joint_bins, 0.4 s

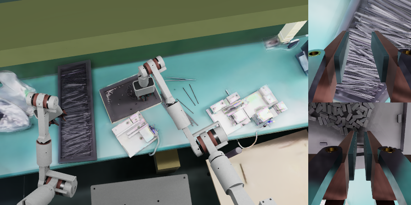R joints 151 -102 -110 -46 12 107 13, 571 -80 25, 0 0 -100, 19 -98 0, 8. L joints -114 -102 107 -106 5 132 -44, 488 298 85, 1 0 -100, 46 -89 1, 25. Camera 136 -65 1342, 30 -4 -95, -11 -99 1

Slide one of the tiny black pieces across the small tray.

132 103 139 147 107 119 218 18 127 113 142 146 134 118 66 78
